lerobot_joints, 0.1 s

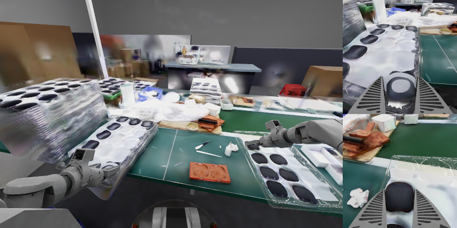R joints -61 -53 -15 -71 45 -49 19, 408 -479 31, 63 13 -76, 9 -99 -9, 73. L joints 132 45 -25 -143 -62 43 22, 186 306 93, 76 -9 -64, -13 -99 0, 85. Base. Camera -236 24 613, 87 0 -50, 0 -100 0
{"right_j1.pos": -61.1, "right_j2.pos": -53.5, "right_j3.pos": -15.1, "right_j4.pos": -70.6, "right_j5.pos": 45.4, "right_j6.pos": -49.3, "right_j7.pos": 18.8, "right_grip.pos": 61, "left_j1.pos": 132.3, "left_j2.pos": 45.5, "left_j3.pos": -25.0, "left_j4.pos": -142.8, "left_j5.pos": -61.9, "left_j6.pos": 42.9, "left_j7.pos": 21.7, "left_grip.pos": 70, "forward.pos": 0.0, "left.pos": 0.0, "turn_left.pos": 0.0}

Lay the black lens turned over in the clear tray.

{"right_j1.pos": -61.1, "right_j2.pos": -53.5, "right_j3.pos": -15.1, "right_j4.pos": -70.6, "right_j5.pos": 45.4, "right_j6.pos": -49.3, "right_j7.pos": 18.8, "right_grip.pos": 53, "left_j1.pos": 132.2, "left_j2.pos": 45.5, "left_j3.pos": -25.0, "left_j4.pos": -142.8, "left_j5.pos": -62.1, "left_j6.pos": 43.1, "left_j7.pos": 21.7, "left_grip.pos": 70, "forward.pos": -0.1, "left.pos": 0.0, "turn_left.pos": 0.0}
